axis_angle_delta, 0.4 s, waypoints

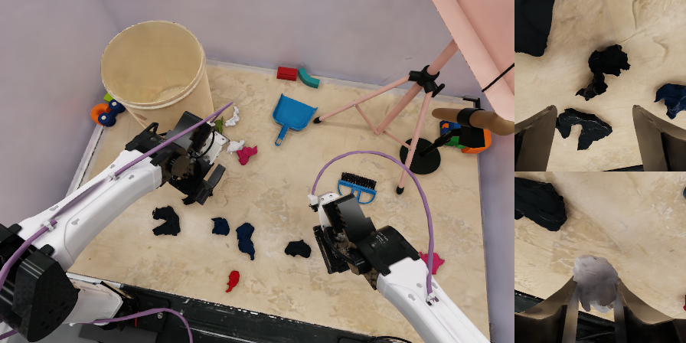R 205 -160 71, 14 10 -99, 50 -86 -2, 29. L 307 209 76, 18 -5 -98, -39 -92 -3, 72. Camera 147 10 755, 32 6 -94, 19 -98 0

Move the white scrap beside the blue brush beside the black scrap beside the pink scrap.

right position: 0.4 0.1 -2.7; rotation: -0.22 -0.88 -0.43 1.2; gripper: 2.4
left position: 0.6 -1.4 -1.1; rotation: -0.04 0.34 -0.94 6.8
